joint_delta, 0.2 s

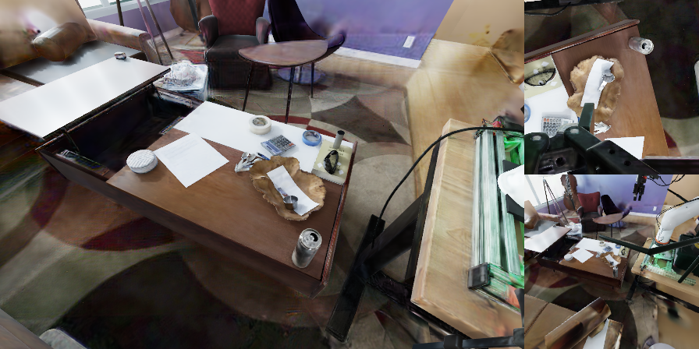R joints 0 -49 -5 -138 8 88 2, 282 14 765, -2 19 -98, 12 98 19, 88. Camera 317 521 665, 36 -55 -75, -81 -58 4

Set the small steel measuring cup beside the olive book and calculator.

R500501504482502521502482
